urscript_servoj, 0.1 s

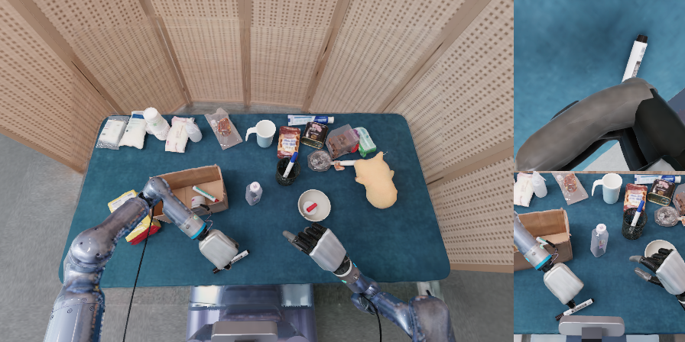R joints 19 -107 9 -50 -129 112 3, 278 -103 239, 21 89 -40, 18 36 91, 40, tips -14 95 119, -31 130 144, -34 76 91, -46 74 79, -60 76 58. L joints -66 -99 -18 -32 9 -92 156, 240 93 67, -6 6 -100, -73 -68 0, 32, tips 2 95 116, 20 130 139, 25 79 87, 42 76 78, 55 78 64. Camera 224 -10 866, 36 0 -93, 3 -100 1
servoj([0.3229, -1.8703, 0.1652, -0.8645, -2.2561, 1.9471, 0.0448]) # right
rq_move(155) # right
set_thumb([-0.014, 0.095, 0.119]) # right
set_index([-0.031, 0.130, 0.144]) # right
set_middle([-0.034, 0.076, 0.091]) # right
set_ring([-0.046, 0.074, 0.079]) # right
set_little([-0.060, 0.076, 0.058]) # right
servoj([-1.1521, -1.7294, -0.3066, -0.5538, 0.1599, -1.6004, 2.7170]) # left
rq_move(175) # left
set_thumb([0.002, 0.095, 0.116]) # left
set_index([0.020, 0.130, 0.139]) # left
set_middle([0.025, 0.079, 0.087]) # left
set_ring([0.042, 0.076, 0.078]) # left
set_little([0.055, 0.078, 0.064]) # left

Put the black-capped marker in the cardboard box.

rq_move(139) # right
set_thumb([-0.013, 0.095, 0.119]) # right
set_index([-0.031, 0.129, 0.144]) # right
servoj([-1.1212, -1.7780, -0.2909, -0.6074, 0.1743, -1.5051, 2.7402]) # left
rq_move(161) # left
